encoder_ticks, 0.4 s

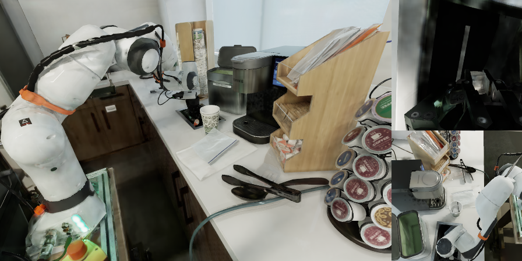R joints 16 51 22 -84 -24 131 126, 597 395 246, 0 -1 -100, 98 17 -1, 22. Camera 199 -551 762, 34 80 -49, 90 -43 -10
2229,2628,2298,1095,1775,3535,3478,22

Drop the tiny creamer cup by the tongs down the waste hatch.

2228,2628,2300,1097,1779,3532,3477,0
